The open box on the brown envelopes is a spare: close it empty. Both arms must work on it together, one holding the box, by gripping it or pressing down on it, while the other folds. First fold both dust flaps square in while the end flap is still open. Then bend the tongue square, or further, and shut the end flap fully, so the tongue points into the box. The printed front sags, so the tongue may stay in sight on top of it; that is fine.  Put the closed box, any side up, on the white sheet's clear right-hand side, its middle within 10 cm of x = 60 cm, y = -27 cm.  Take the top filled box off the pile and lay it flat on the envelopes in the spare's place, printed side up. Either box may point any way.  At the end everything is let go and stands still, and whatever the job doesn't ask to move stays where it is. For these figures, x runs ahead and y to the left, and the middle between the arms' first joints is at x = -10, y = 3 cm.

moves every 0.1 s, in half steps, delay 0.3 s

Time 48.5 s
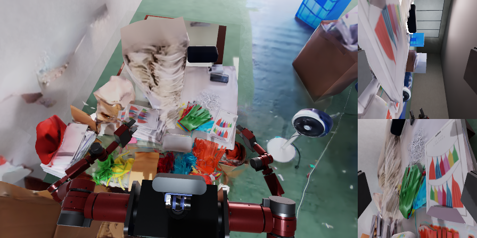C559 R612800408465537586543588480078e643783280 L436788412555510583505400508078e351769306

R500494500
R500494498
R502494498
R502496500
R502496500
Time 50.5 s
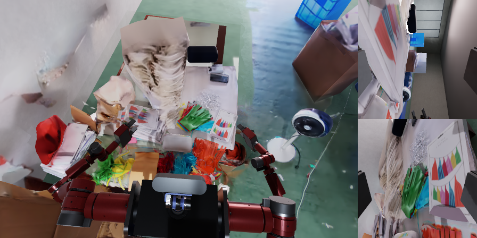C559 R613796408466537586543588480078e644783280 L436788412555510583505400508078e352770305

L588518475501506486500e561560489
L608516468503508484500e579568484
L602508468503506486500e577558484
L571502478501504490500e555538490
L529498492500502494500e524514496
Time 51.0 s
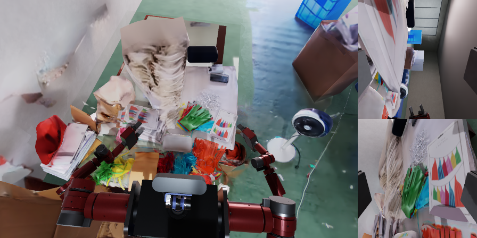C559 R613796408466537586543588480078e644783280 L446790409557507582501400507078e359777304

L506500500
hold
hold
hold
L504508506
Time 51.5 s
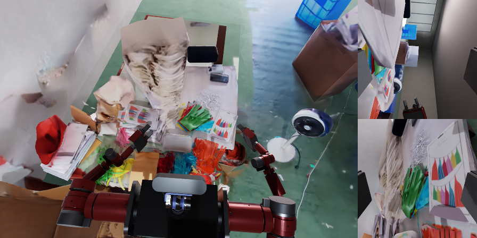C559 R613796408466537586543588480078e644783280 L461791405560501580494400506078e371785302

L509518511
L511520511
L513512515
L516502521
L514498519
L514498519
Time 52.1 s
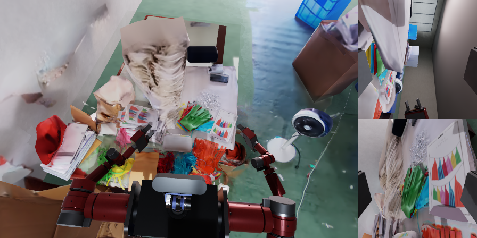C559 R613796408466537586543588480078e644783280 L463795407560501580494400506078e374787302

L516498523
L516498519
L516498519
L516498521
L514498519
